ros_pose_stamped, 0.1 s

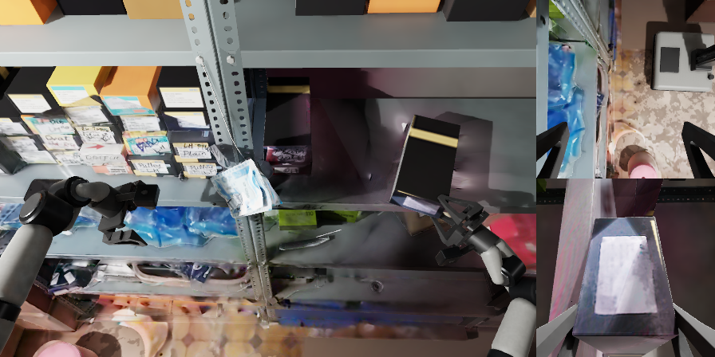R 571 -394 36, 73 68 -1, 1 0 100, 66. L 467 274 81, 2 -44 -90, -100 -5 0, 89. Base. Camera 86 -53 816, 57 7 -82, 7 -100 -4
right_pose: {position: {x: 0.5708, y: -0.3937, z: 0.0358}, orientation: {x: 0.285, y: 0.651, z: 0.646, w: 0.279}}
right_gripper: {position: 0.0659}
left_pose: {position: {x: 0.4666, y: 0.2742, z: 0.0810}, orientation: {x: 0.705, y: -0.672, z: 0.164, w: 0.158}}
left_gripper: {position: 0.0893}
base: {forward: 0.0000, left: 0.0000, turn_left: 0.000}

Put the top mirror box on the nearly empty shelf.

right_pose: {position: {x: 0.5698, y: -0.3946, z: 0.0340}, orientation: {x: 0.282, y: 0.649, z: 0.649, w: 0.279}}
right_gripper: {position: 0.0900}
left_pose: {position: {x: 0.4666, y: 0.2742, z: 0.0808}, orientation: {x: 0.705, y: -0.672, z: 0.163, w: 0.158}}
left_gripper: {position: 0.0891}
